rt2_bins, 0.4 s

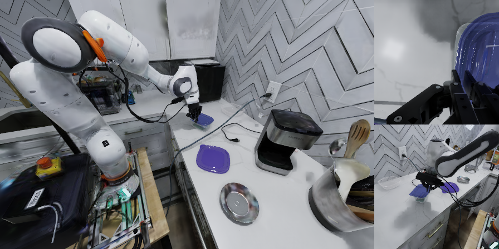R 497 95 80, 16 -3 -99, 93 33 14, 12. Camera 157 -478 515, 35 74 -57, 90 -44 -2

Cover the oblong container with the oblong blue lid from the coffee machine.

0 128 128 128 128 128 128 254
